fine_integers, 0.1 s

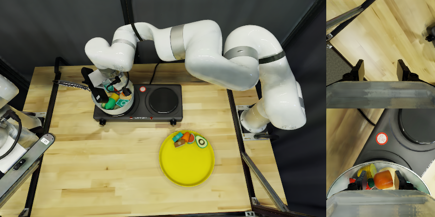R 136 67 137, 6 -12 -99, -88 -48 1, 54. L -171 308 285, 0 0 -100, 80 -60 0, 59. Camera -299 -82 886, 40 -2 -91, -4 -100 1
13631,6739,13664,26337,-15570,1746,5391,-17114,30792,28517,28094,14009,19,5889

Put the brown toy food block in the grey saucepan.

13735,6799,13727,26310,-15634,1787,5426,-17109,30782,28515,28086,14024,22,5964
